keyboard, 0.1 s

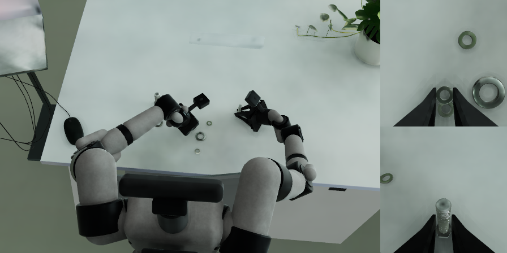R 176 1285 824, -77 46 44, 50 0 87, 17. L 4 1283 769, 33 91 24, 60 -1 -80, 19. Camera 1297, 0 86 51, 100 0 0

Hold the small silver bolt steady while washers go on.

R> x17 L> f1 s2 x4
